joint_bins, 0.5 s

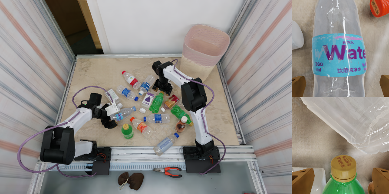R joints 27 132 109 -68 -1 52, 390 -103 47, -2 0 -100, -43 -90 1, 65. L joints -7 72 30 -33 25 53, 211 206 47, 19 -45 -87, -91 -42 2, 84. Camera -166 0 962, 49 0 -87, -1 -100 -1

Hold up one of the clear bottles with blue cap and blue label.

128 129 126 128 127 127 130 126 131 126 129 127 127 198
